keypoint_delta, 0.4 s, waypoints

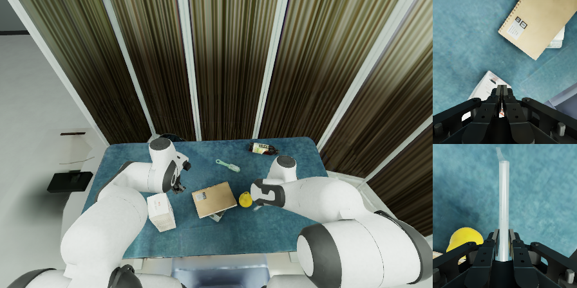R 248 966 452, -1 100 1, 56 2 -83, 14. L -193 857 443, -1 100 -1, 83 0 -56, 1. Camera 1099, -1 77 64, 100 1 0

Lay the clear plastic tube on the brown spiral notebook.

R345462574508500496495499499 L500500500496499503504499498
